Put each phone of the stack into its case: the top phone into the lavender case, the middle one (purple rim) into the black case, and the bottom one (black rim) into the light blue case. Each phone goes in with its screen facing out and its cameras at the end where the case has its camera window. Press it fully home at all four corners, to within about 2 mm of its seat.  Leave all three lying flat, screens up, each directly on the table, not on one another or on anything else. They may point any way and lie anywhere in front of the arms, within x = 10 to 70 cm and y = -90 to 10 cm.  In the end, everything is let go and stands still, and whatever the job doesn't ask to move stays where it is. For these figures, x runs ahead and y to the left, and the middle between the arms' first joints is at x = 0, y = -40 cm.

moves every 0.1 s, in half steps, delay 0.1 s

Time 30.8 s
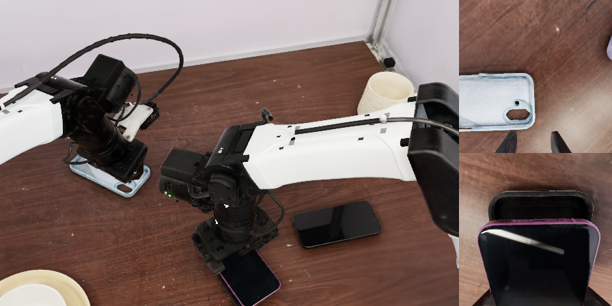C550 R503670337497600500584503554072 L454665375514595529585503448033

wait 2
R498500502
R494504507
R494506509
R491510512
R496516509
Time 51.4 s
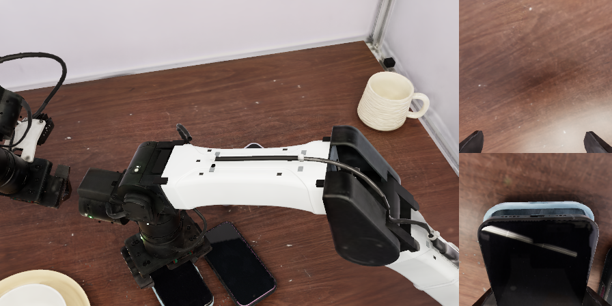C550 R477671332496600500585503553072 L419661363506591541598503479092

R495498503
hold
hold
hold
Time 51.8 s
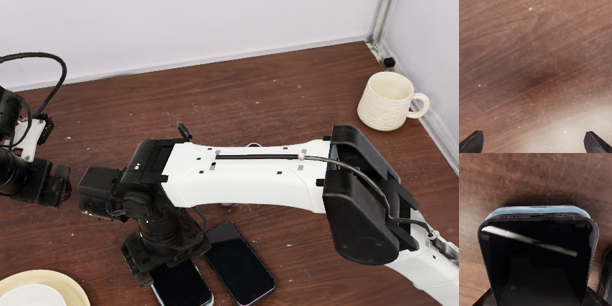C550 R477671332496600500585504553072 L419661363506591541598503479092

hold
R500502498500500500514
R500502498500500500511
R502500498500500500510
R500502498
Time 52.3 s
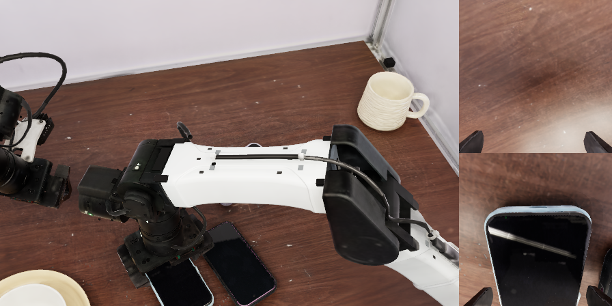C550 R477671332496600500585504553083 L419661363506591541598503479092

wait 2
R498480500501500504500
R494460501502502509500
R496456499500500508500
R497452495500498510500
R497456493498498508500
R498458489498498508500
R500468490499500506474
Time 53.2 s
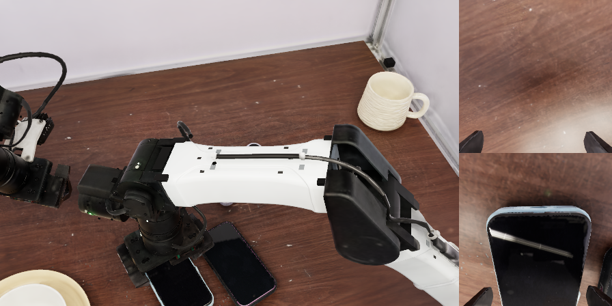C550 R477671332495600501585504553083 L419661363506591541598503479092

R500476492499500506474
R502486492497500503468
R506496493496500499485
R508504492497500497490
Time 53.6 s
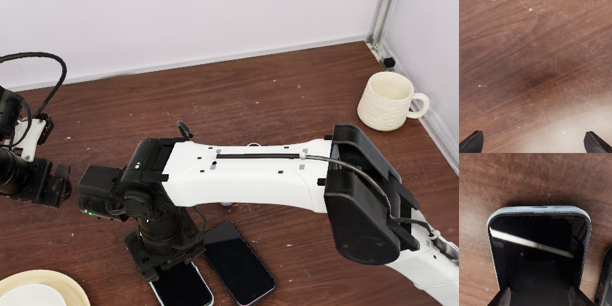C550 R477671332495600501585504553043 L419661363506591541598503479092

R508514492
R508520492
R508524492
R508522492
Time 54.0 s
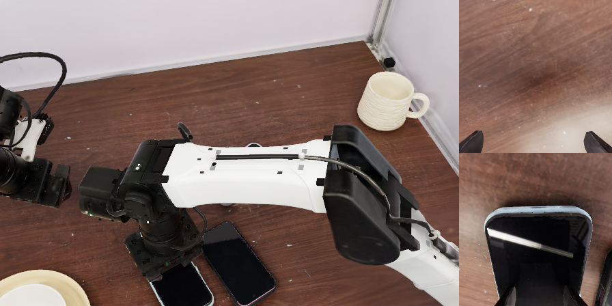C550 R477672332495600501585504553043 L419661363506591541598503479092

R506522491
R506520491
R506518491
R506512493
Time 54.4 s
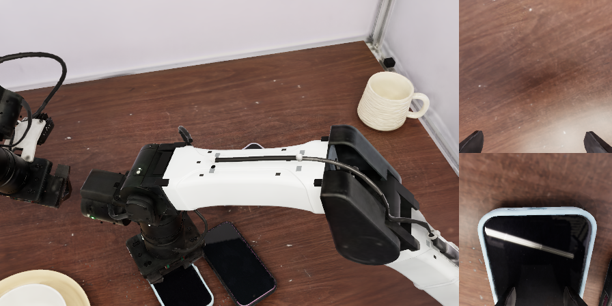C550 R477673332495600501585504553043 L419661363506591541598503479092

R506510493
R506510493
R506510493
R506510493
R506510493
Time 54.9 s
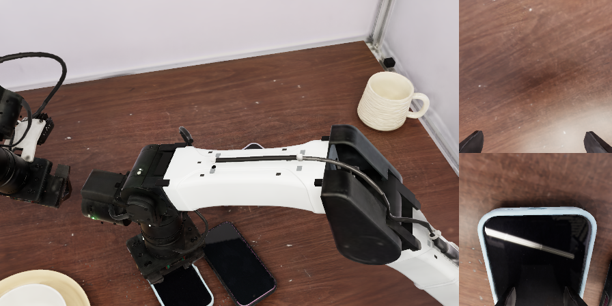C550 R477673332495600501585504553043 L419661363506591541598503479092

R506510493
R506510493
R505510495
R505510495497500495500
R505510495497500495500
R505510495
R505510495
R505508495
R505508495
R503508495
R501508496
R503508497
R503508497
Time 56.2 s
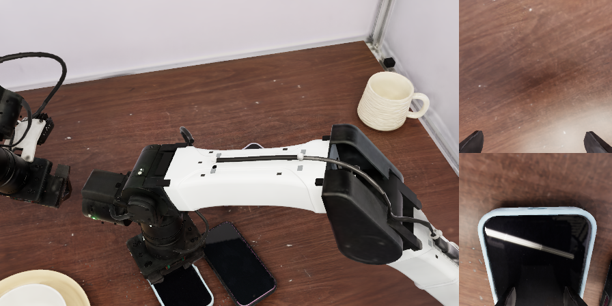C550 R477673332495600501585504553043 L419661363506591541598503479092

R501508496
R501508496
R501508496
R501508496
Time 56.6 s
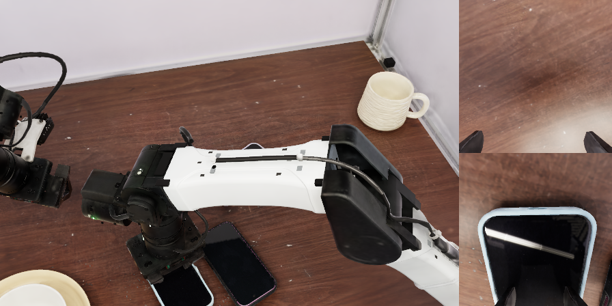C550 R477673332495600501585504553043 L419661363506591541598503479092

R501508496
R503508497
R503480497
R503454495
R510418494498500498533
R513382495500500500533
R513364499503500505540
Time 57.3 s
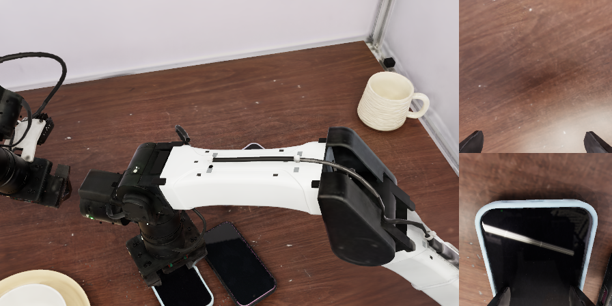C550 R478670331499600498585502553075 L419661363506591541598503479092

R512366501505500507519
R516400502505500503512
R514424501505500503500
R509442504505500505500
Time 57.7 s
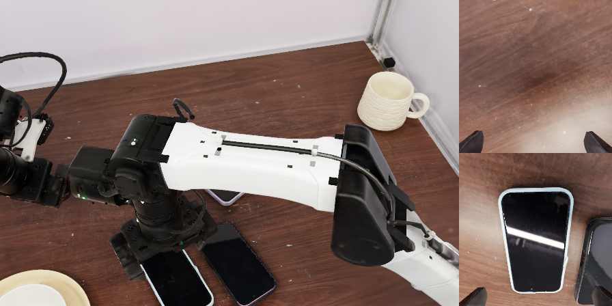C550 R479659330499600497585502553092 L419661363506591541598503479092

R505452505505500507500
R501452506506500510500
R496452507506500510500
R496454507506500510500
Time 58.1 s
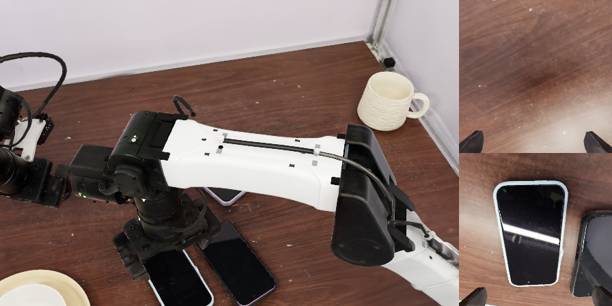C550 R480659330501600496585501553092 L419661363506591541598503479092

R495454505506500512500
R497464505506500510500
R499472506505500507500
R499486504
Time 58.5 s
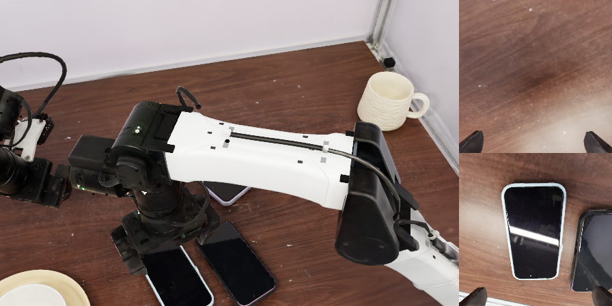C550 R479654330497600497585504553092 L419661363506591541598503479092

R501502504
R501512504
R502514502
R502514502
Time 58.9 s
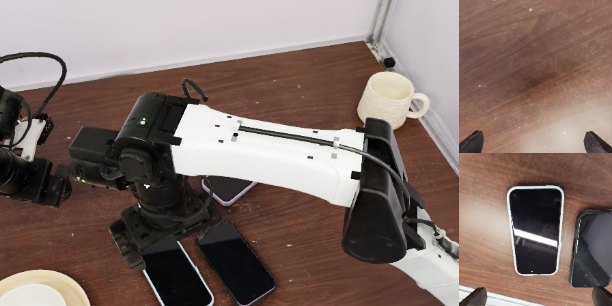C550 R479652331495600499585505553092 L419661363506591541598503479092

R502514502
R500512500
R500510500
R500508500
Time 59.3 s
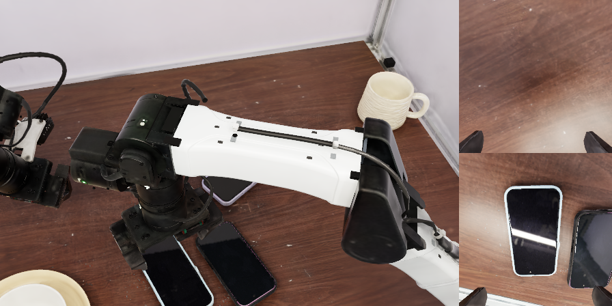C550 R480652331496600499585504553092 L419661363506591541598503479092

R500508500
R500508500
R500508500
R500508500
R500508500
R500508500
R500508500
R500508500
R500504500
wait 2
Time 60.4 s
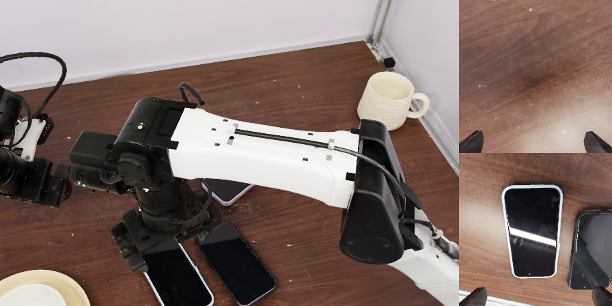C550 R480654331497600499585503553092 L419661363506591541598503479092

hold
hold
hold
hold
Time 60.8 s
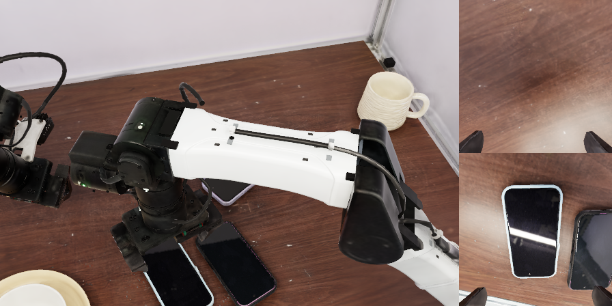C550 R480654331497600499585503553092 L419661363506591541598503479092

done
